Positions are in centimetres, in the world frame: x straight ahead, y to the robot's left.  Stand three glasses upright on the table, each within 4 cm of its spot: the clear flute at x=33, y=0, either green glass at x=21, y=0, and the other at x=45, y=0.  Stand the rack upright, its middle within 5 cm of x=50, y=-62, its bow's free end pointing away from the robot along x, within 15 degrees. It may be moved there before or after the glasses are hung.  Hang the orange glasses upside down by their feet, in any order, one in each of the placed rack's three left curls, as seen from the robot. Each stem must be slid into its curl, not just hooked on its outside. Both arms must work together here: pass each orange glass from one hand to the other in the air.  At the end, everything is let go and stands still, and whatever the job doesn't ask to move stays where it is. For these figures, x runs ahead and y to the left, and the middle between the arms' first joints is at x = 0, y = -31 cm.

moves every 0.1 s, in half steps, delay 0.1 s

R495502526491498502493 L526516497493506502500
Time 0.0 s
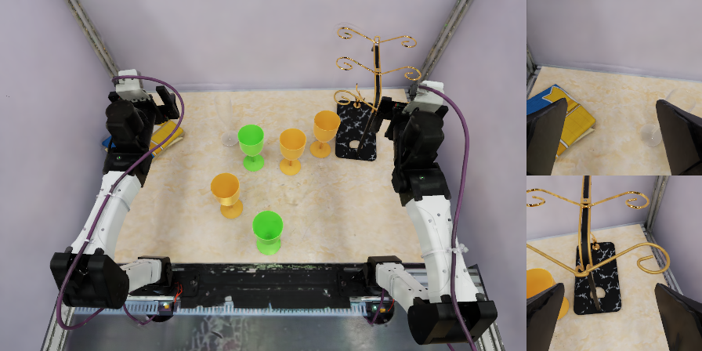C561 R581655380523513596597498477087 L421656400496503600599490505087

R491502549482496504493 L554532494486514506500
R490500551482496504495 L555534494486514506500
R492484558484496506491 L562542492481516509500
R494482552483496508491 L560548494478516513500
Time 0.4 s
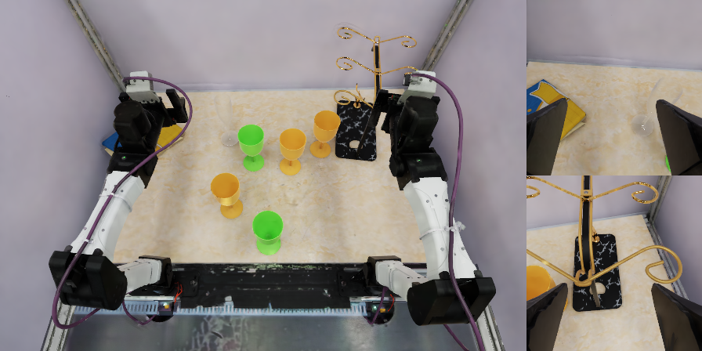C561 R580659387522523595598495478080 L428659399502508600600491498087

R494470561483496508494 L569552492475518514500
R496480569479496509492 L574552489473520515500
R502496569472498511492 L573544485475520516500
R505500557473498509494 L559526487480518513500
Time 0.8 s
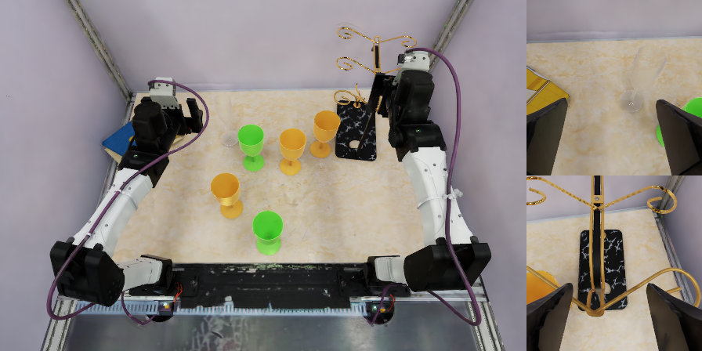C561 R578658398519534592598495482068 L440669397513522597599495488087

R502500554473498509493 L560518485480520513500
R496500553473498509493 L562516484479522515500
R495494542479498509495 L556512486482520512500
R494498536483500508500 L562520484480522513500
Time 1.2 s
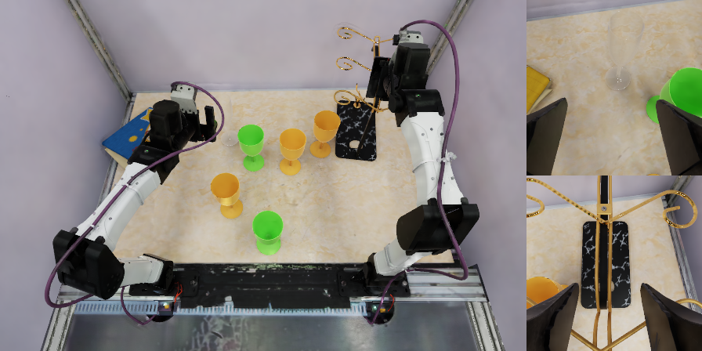C561 R578659409516547587599496485059 L450676394521536591598499478087

R496504522483500508500 L562526484478524513500
R497494518488500507500 L559518487482522512500
R499486512494500507500 L566524487480524511500
R502488501 L566526487480526511500
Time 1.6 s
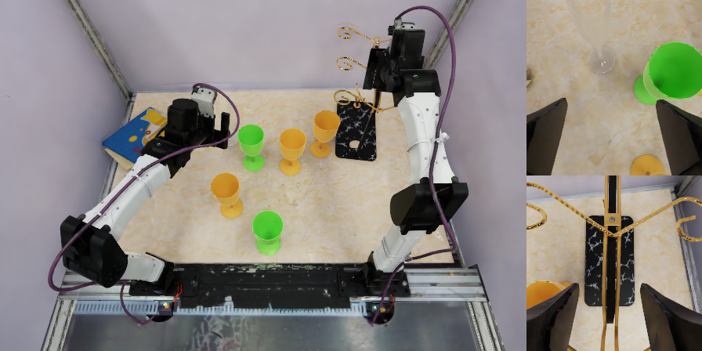C561 R577661414513555582599496486059 L458683391526548583595501469087

R504486495 L565520489481524509500
R505478497505504504500 L561518490483524508500
R506476500508504502500 L552514491486520506500
R506476502508504502500 L545508494489518503500
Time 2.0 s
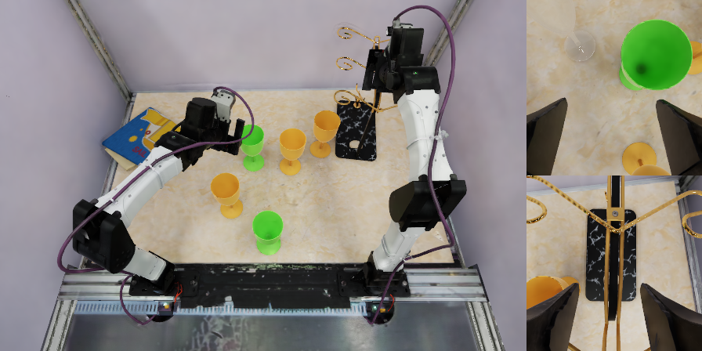C561 R576662414512558581599497487059 L467690389531559574591502459087

R506480502506504502500 L540502497491516502500
R504482501 L536498497493514502500
R502490501 L532492498498514501500
L531488500498512499500
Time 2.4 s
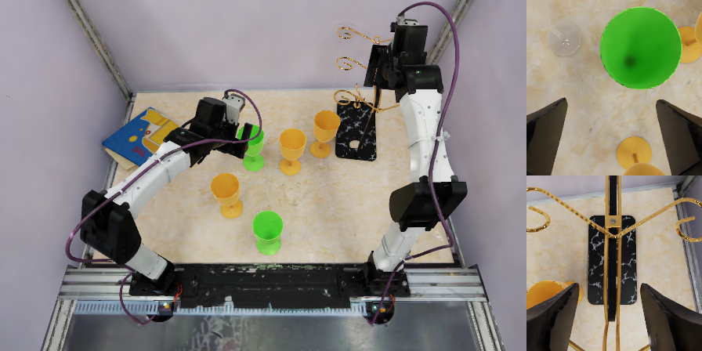C561 R577659414513555582599499486059 L471695388534565568589501454087

R502504499 L529488500498512499500
R502504499 L529488502498512499500
R502504499 L529490502498512499500
R501504498 L525488501500510500500
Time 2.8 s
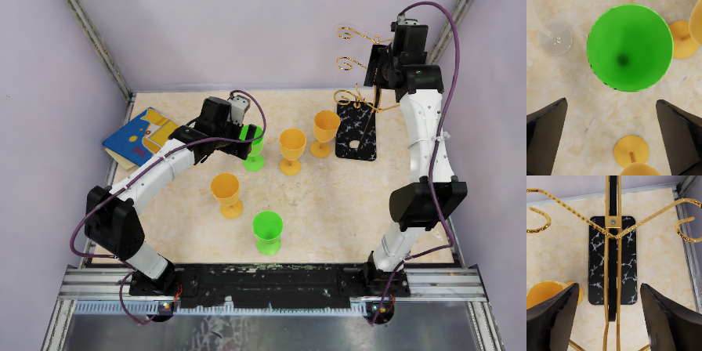C561 R577659414513555582599499485059 L473696387535568565587501452087

R502504499 L520484503502508499500
R501504498 L517478505502506499500
R501504498 L515476506505506497500
R501504498 L515476506505506497500
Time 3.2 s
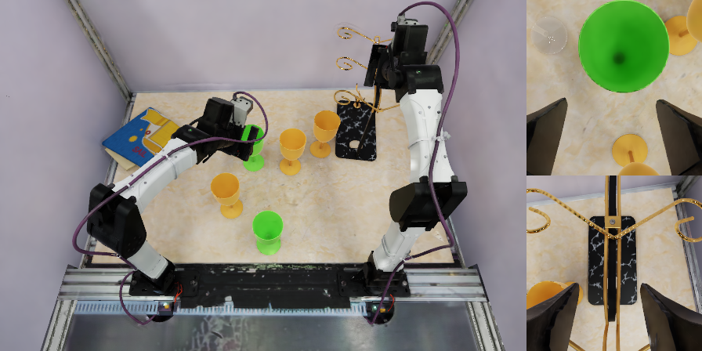C561 R577659414513555582599499485059 L474697387535569563587501450087

R500504500 L514478504505506497500
R500504500 L511480505505506497500
R500504500 L509484505
R498504499 L504494501
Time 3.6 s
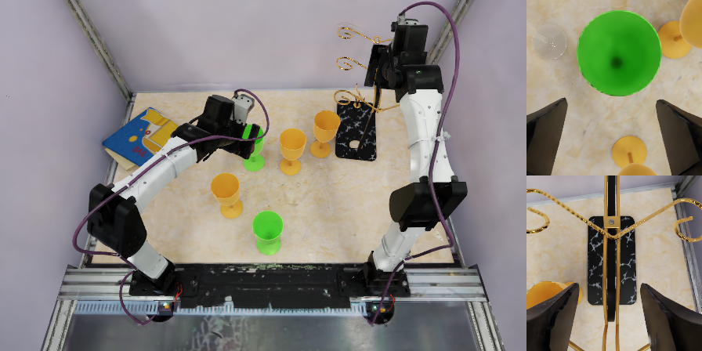C561 R577659414513555582599499485059 L476695387537568563586501449087

R500504500
R500504500
R498504499
R498504499
R498504499
hold
R500504500
hold
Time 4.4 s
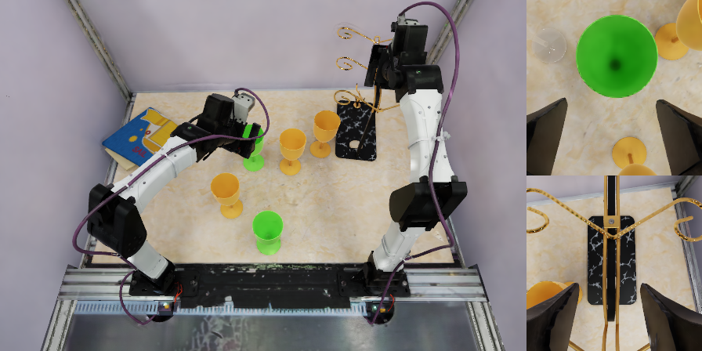C561 R577659414513556582599499485059 L476694388538567563585501448087

hold
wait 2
R503516513 L513514512
R505530526 L527526524
R508542539500500500494 L534538536
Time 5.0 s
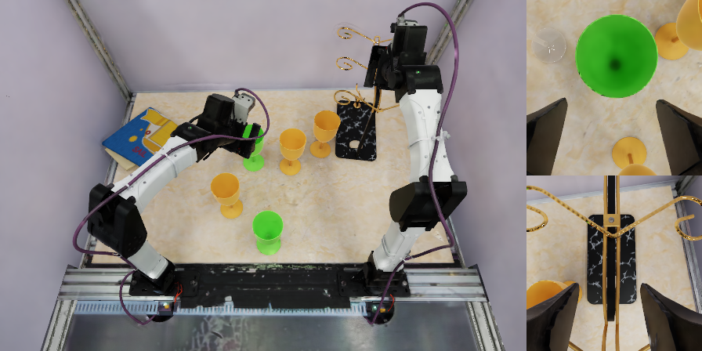C561 R577660414513557581599498485059 L477695388538568563585501447087

R510540548504502499494 L535532547
R509530544504500499495 L524506542507496496500
R508524539506500500492 L521492543510494492500
R509512536508500500493 L519486543512494493500
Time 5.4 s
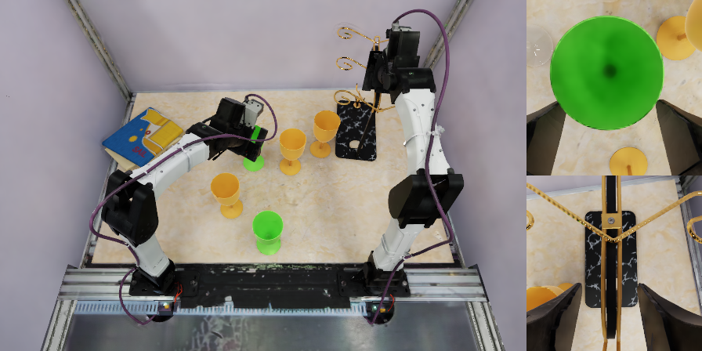C561 R577667417514559580599498484052 L480705391537572559584501446087

R509510534508500500495 L519492543512496493500
R508512531506500500500 L517496538510496494500
R504514530504500499493 L514496533507496496500
R503514528504498499493 L514492531508496494500
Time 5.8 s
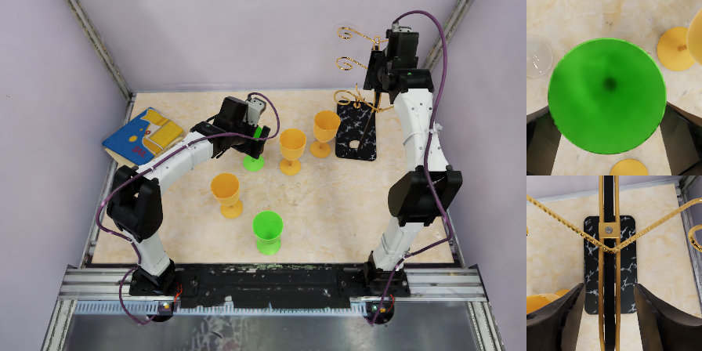C561 R578669420514557581599498484045 L483707394538571560584501446087

R503514526504498499495 L514488533510496494500
R503514526 L512490530510496494500
R505514526 L512492530507496496500
R506512524 L511490528507494496500
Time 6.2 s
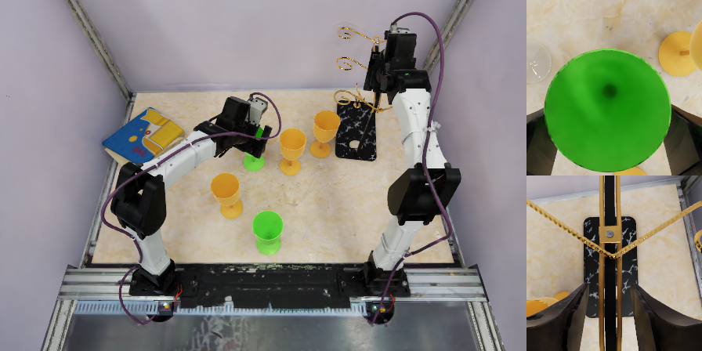C561 R578671422514557581599498484040 L484709396538571560584501446087

R505510520 L510486525507494496500
R504506518 L505482520507496496500
R502502517 L505480518508496494500
R502502515 L505480518508496494500
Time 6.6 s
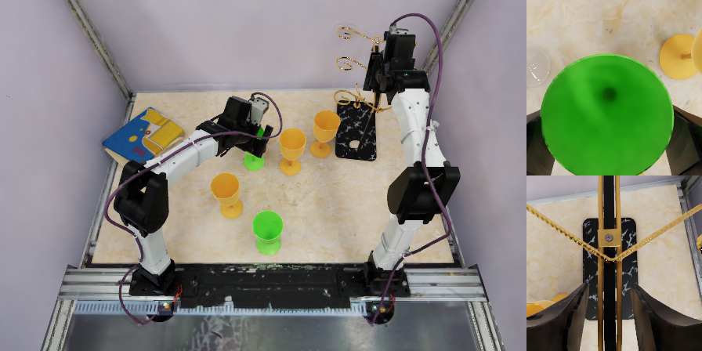C561 R579672422515557581599498484040 L484710397538571560584501446087

R502502515 L505480518508496494500
R503502513 L504482516507496496500
R502500509 L503486513505496497500
R498498506 L500492508
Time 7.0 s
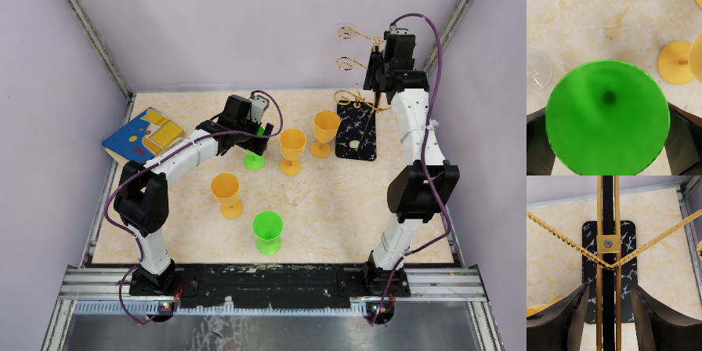C561 R579672424515556581599498484040 L485708398539568562584501446087

R498496501 L497498503
R498496501 L496504499
R498496499 L496506499
R498496499 L496506499
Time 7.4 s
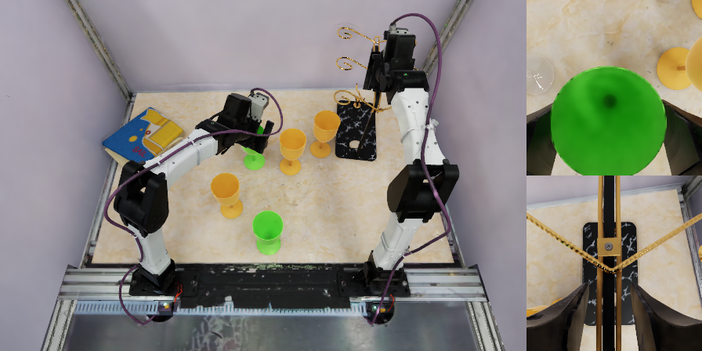C561 R579673425514556582599498485040 L486706399539567563585500447087

L497506497
L499504498
L499504498
R500496500 L499504498
L499504498
L499504498
L499504498
L499504498
L499502498
L499502498
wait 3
R500496500500500500460 L499502498500500500484
R500498500500500500460 L499502498500500500484
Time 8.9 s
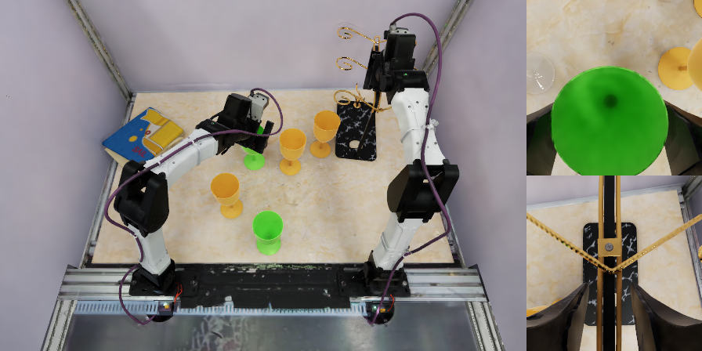C561 R579672425514555582599498485033 L485707399538568563585501448085

R501502498499500502474 L499502498500500500489
R499502498499500502481 L499502498500500500491
R499502498499500502481 L499502498500500500491
R501502498500500500481 L499502498500500500491
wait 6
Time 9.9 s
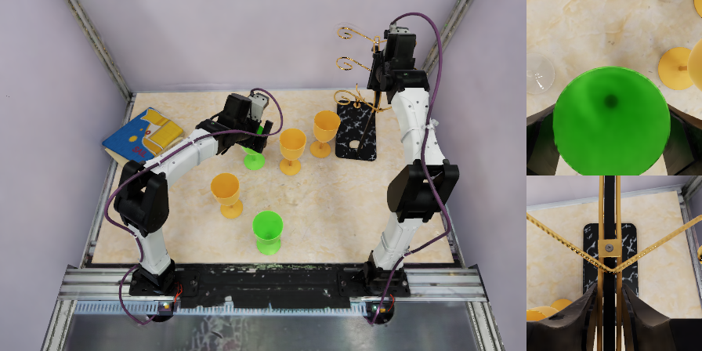C561 R579672425514555582599498485019 L485707399538567563585501448081

hold
hold
R499492502 L488478499499498502490
R501482504 L477454500498496501490
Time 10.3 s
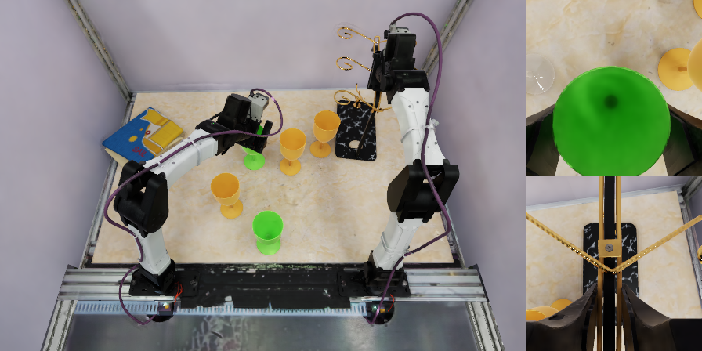C561 R579672425514555582599498485019 L485707399538567563585501448081

R500476500 L447448504498488501490
R500472494500498500490 L424444506499482502490
R499466489500496500490 L401438514502476499490
R499466489 L421440516507480498490
